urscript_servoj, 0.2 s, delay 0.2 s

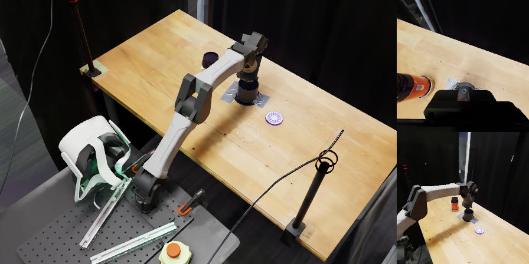R joints 8 145 141 -48 -13 -15, 590 112 85, 56 31 -77, 47 -88 -1, 0. Camera -297 -553 1137, 43 45 -78, 73 -69 0
servoj([0.1415, 2.5367, 2.4619, -0.8391, -0.2298, -0.2696])
rq_move(255)

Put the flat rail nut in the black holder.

servoj([0.1307, 2.4921, 2.4726, -0.8911, -0.2358, -0.2830])
